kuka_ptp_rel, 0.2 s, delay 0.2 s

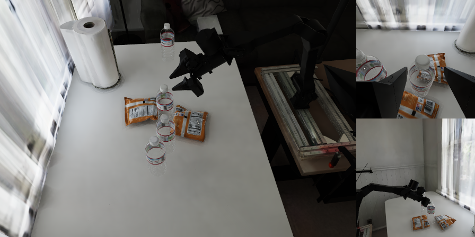R joints 3 105 86 -13 0 0, 543 27 210, 84 4 -54, 5 -100 1, 55. Camera 597 693 848, -6 -62 -78, -99 10 0

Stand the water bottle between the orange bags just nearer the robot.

PTP_REL {A1 0.06, A2 2.16, A3 1.52, A4 0.63, A5 0.05, A6 0.03}
GRIP(56.0)
